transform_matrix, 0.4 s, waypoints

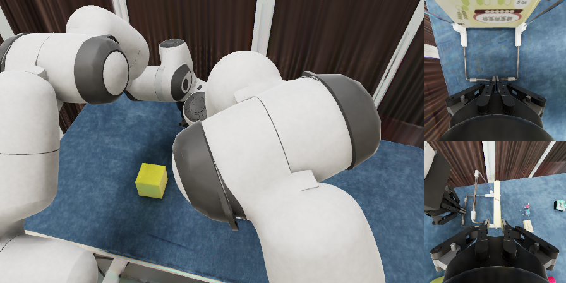R 564 55 109, 52 -7 -85, -15 -99 -1, 30. L 649 183 26, -2 -17 -99, -99 15 -1, 1. Camera -99 -95 872, 63 18 -75, 28 -96 0
right matrix: 0.838 -0.150 0.525 0.564 -0.135 -0.989 -0.067 0.055 0.529 -0.014 -0.848 0.109; gripper: 0.030
left matrix: -0.149 -0.989 -0.015 0.649 -0.974 0.149 -0.170 0.183 0.171 -0.010 -0.985 0.026; gripper: 0.001

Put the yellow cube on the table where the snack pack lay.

right matrix: 0.907 -0.080 0.412 0.516 -0.105 -0.994 0.037 0.085 0.407 -0.077 -0.910 0.173; gripper: 0.071
left matrix: -0.043 -0.999 -0.012 0.628 -0.989 0.044 -0.144 0.227 0.145 0.006 -0.989 0.102; gripper: 0.000
